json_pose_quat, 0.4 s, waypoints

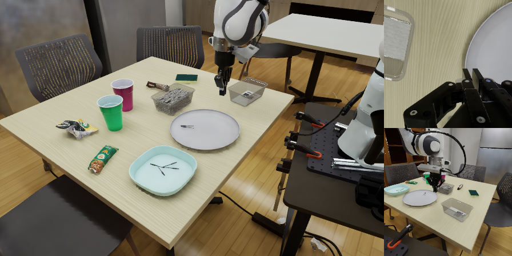R 496 -101 104, -2 2 -100, 3 100 2, 10. Camera 215 790 583, 35 -74 -58, -91 -42 -1
{"arm": {"position": [0.496, -0.101, 0.104], "rotation": [0.010, -0.013, -1.000, -0.010], "gripper": 0.010}}

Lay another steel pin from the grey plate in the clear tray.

{"arm": {"position": [0.551, 0.040, 0.057], "rotation": [0.003, 0.096, -0.995, -0.001]}}
